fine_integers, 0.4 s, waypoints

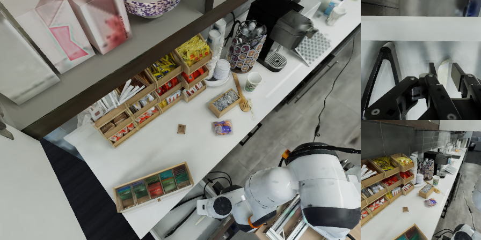R 308 372 -135, 0 1 -100, -100 -3 0, 28. Camera 390 517 1037, 33 -29 -90, -65 -76 0
30811,37204,-13452,-22541,21811,51,2759

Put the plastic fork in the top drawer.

32408,36072,-3616,-19353,24801,56,2775
